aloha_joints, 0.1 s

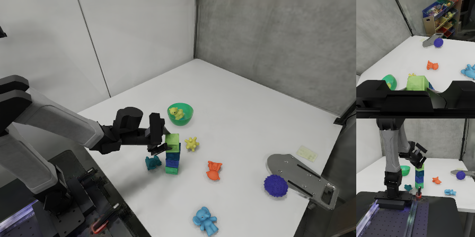R joints -9 89 29 35 15 34, 387 -84 204, 82 -40 -41, -55 -72 -41, 54. Camera 108 -412 731, 52 51 -69, 70 -71 0
[-0.165, 1.553, 0.502, 0.615, 0.257, 0.590, 0.73]

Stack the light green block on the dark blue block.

[-0.165, 1.552, 0.491, 0.620, 0.257, 0.590, 0.22]
